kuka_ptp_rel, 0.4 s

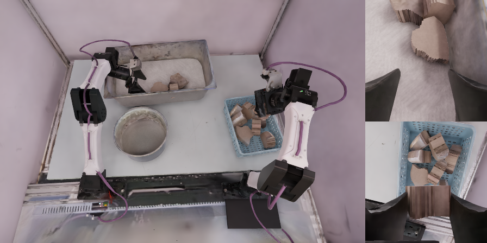R joints -20 75 78 -64 -21 -32, 279 -360 232, 54 19 -82, 30 -95 -1, 60. L joints -2 144 131 -70 62 79, 497 154 107, 3 -89 -46, -100 -6 4, 82. Camera -158 -29 966, 46 -1 -89, -1 -100 1

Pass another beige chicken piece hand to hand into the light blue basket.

R: PTP_REL {A1 -1.45, A2 -4.70, A3 -10.84, A4 3.64, A5 2.24, A6 0.25}
R: GRIP(49.7)
L: PTP_REL {A1 -0.70, A2 2.39, A3 -1.15, A4 -0.27, A5 5.37, A6 8.33}
L: GRIP(74.4)
